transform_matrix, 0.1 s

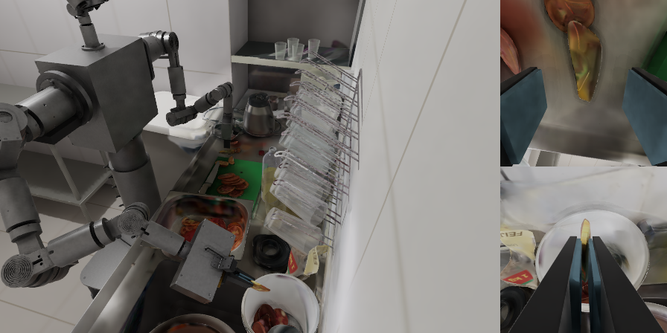R 619 -443 265, 85 7 -53, -3 -98 -18, 3. L 290 354 61, -6 -1 -100, 24 -97 0, 52. Camera 726 -793 888, -21 75 -63, 96 27 0
right matrix: 0.530 -0.026 0.848 0.619 -0.164 -0.984 0.072 -0.443 0.832 -0.177 -0.526 0.265; gripper: 0.003
left matrix: 0.968 0.244 -0.057 0.290 0.244 -0.970 -0.012 0.354 -0.058 -0.003 -0.998 0.061; gripper: 0.052

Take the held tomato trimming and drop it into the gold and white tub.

right gripper: 0.000
left gripper: 0.051
